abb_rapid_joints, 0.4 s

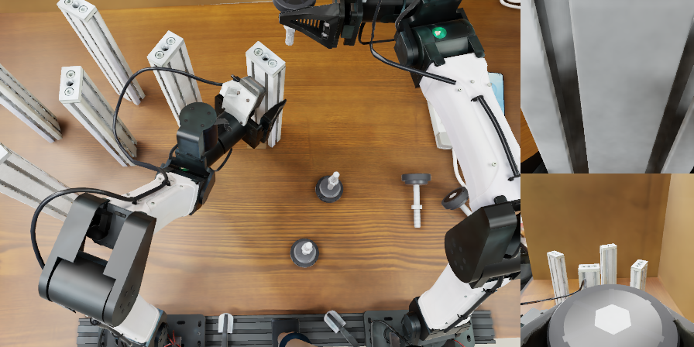R joints 10 107 103 2 -77 0, 423 -4 434, 4 100 0, 100 -4 -1, 56. L joints -21 100 42 46 22 4, 421 20 179, 71 -67 -19, -68 -73 1, 61. Camera 28 32 911, 31 1 -95, -2 -100 -2
T_ROB_R: MoveAbsJ [10.5,107.1,102.9,2.5,-77.0,-0.4], vmax, fine, tool0;
T_ROB_R: g_MoveTo 56.5;
T_ROB_L: MoveAbsJ [-20.8,100.3,41.8,46.1,21.9,4.2], vmax, fine, tool0;
T_ROB_L: g_MoveTo 60.6;

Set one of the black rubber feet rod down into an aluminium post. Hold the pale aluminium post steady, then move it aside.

T_ROB_R: MoveAbsJ [10.9,108.1,105.3,0.1,-78.0,-1.3], vmax, fine, tool0;
T_ROB_R: g_MoveTo 43.9;
T_ROB_L: g_MoveTo 43.9;
